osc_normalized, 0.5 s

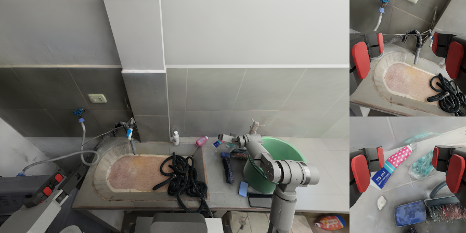R 719 -406 74, 61 -17 -78, -30 -95 -3, 106. L 255 507 432, 93 2 -36, 13 -95 29, 106. Camera -46 2 1109, 70 3 -71, 2 -100 -2

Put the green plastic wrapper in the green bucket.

[-0.106, -0.180, -0.005, -0.019, 0.077, -0.268, -1.00, 0.000, 0.000, 0.000, 0.000, 0.000, 0.000, -1.00]
